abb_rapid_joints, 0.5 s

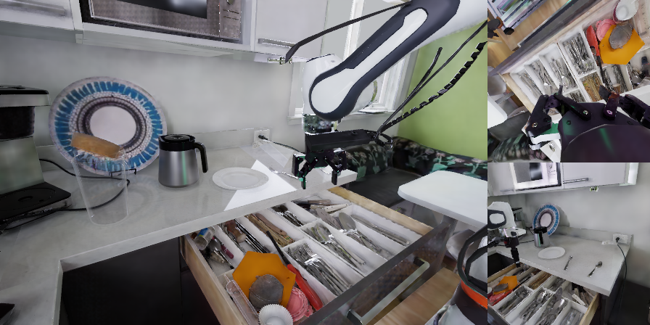R joints 0 -17 6 -150 -8 130 36, 398 17 102, -5 -14 -99, 42 89 -15, 87. Camera -35 529 382, 82 -48 -32, -49 -87 4
MoveAbsJ [-0.1,-16.9,6.5,-149.7,-8.1,129.9,35.9], vmax, fine, tool0;
g_MoveTo 86.9;

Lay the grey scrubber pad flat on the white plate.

MoveAbsJ [1.5,-15.2,13.9,-154.3,-7.3,137.0,56.0], vmax, fine, tool0;
g_MoveTo 87.6;
